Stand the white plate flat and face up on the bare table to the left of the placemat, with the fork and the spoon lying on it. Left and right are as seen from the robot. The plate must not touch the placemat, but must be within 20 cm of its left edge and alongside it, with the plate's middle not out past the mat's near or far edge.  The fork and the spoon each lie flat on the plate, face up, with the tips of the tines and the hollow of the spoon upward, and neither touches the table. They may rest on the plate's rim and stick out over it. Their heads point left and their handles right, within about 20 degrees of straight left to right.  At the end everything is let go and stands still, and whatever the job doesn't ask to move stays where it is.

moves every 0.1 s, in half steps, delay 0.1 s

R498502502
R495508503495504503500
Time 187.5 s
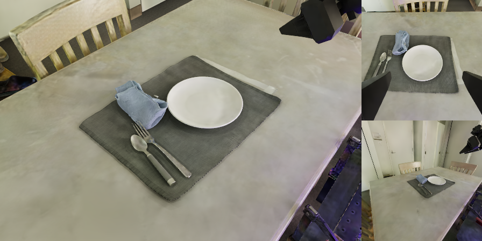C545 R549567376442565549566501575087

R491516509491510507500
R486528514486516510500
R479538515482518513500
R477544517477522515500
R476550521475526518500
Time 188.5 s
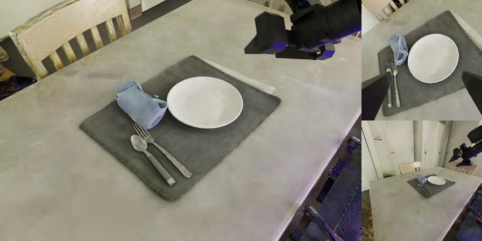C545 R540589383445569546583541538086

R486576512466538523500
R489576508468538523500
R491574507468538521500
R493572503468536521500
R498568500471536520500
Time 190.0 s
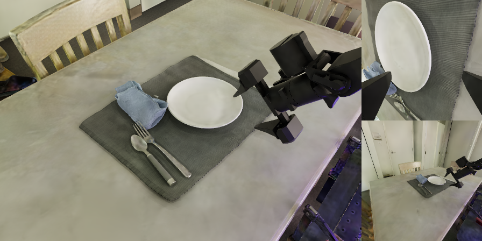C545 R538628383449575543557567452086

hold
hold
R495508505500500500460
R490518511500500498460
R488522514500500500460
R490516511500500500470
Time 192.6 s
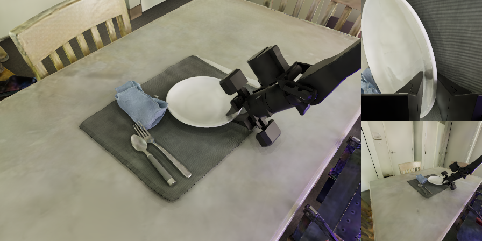C545 R530639391448574544556568452009

R506468501520500525493
R510466502522500526495
R514456502522500526500
R514446500521500524500
R512428500515500519500
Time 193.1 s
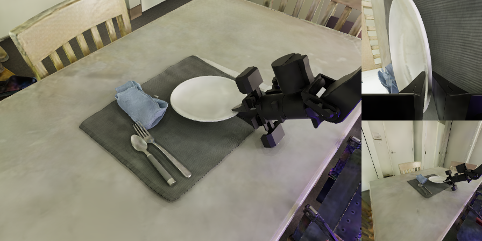C545 R533632390437556554542583464004

R509414495512500514497
R507420493507500507497
R507432491
R505458497
R500480500
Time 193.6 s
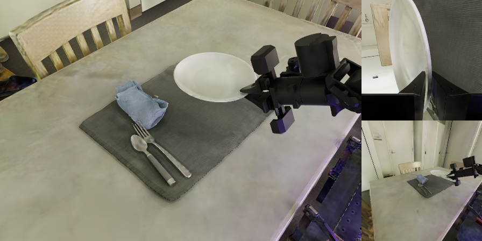C545 R535616388433548556536588469004

R497490504
R497490504
R497490504
R497490504
R498492502
R500494502
hold
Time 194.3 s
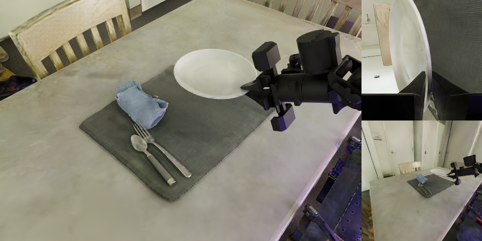C545 R535615389432547557536588469004

hold
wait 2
R489502492500496500497
R458504471500488500497
R418504440500476500497
R387508409498466498497
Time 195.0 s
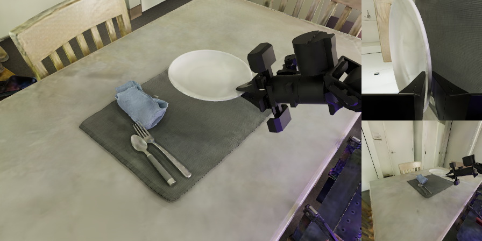C545 R530614385430546554537589472004

R368514376498458498497
R363520345498452498497
R369522319498450498497
R384522310500452498497
R408524311500454498497
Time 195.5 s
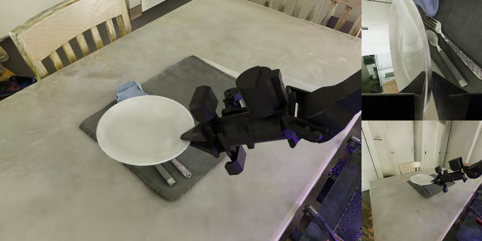C545 R498619349415548522547588488004

R434524328500462498497
R457520364498470500497
R477512415500482500497
R493506468500494500497
R499502496
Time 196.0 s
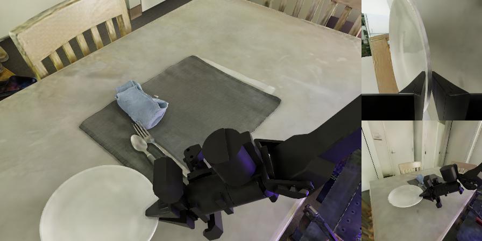C545 R485624315413549499549587501004

hold
hold
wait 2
R500512500501500496497
R500526500499500494497
R500528500499500494497
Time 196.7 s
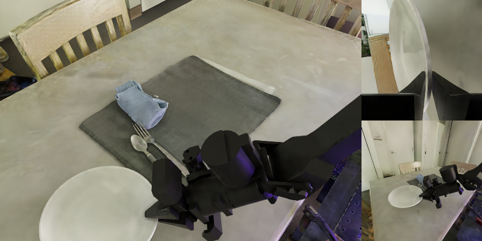C545 R485625315413550499550587501004

R500526500
R500522500501500496497
R500520500
R500516500501500492497
R500518500500500488497
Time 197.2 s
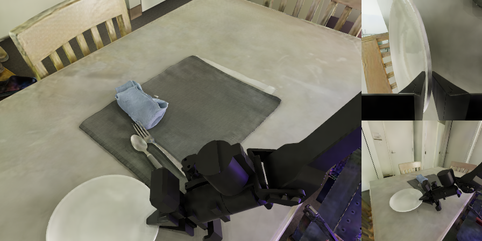C545 R485631315416554499554584500004

R500516498500500488497
R502516498500500488497
R500510498499498492497
R500510500499500492497
R500512500501500492497
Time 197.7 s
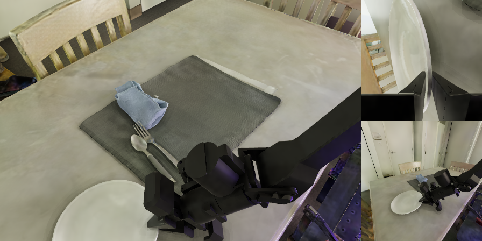C545 R485634315421561499561579500004

R500512498500500490497
R502514498500498490497
R504516499500498488497
R504514499502500490497
R502512498500500490497
